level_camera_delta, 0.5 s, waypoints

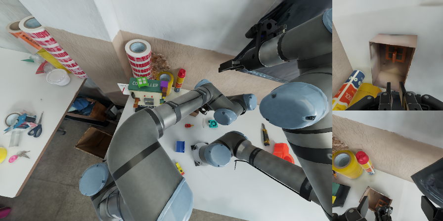R 318 337 359, -7 87 49, 99 -1 17, 87. L 270 620 301, -40 85 33, -24 25 -94, 18. Camera 762, 7 92 38, 100 -7 0

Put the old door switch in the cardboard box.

L508494458502494481501
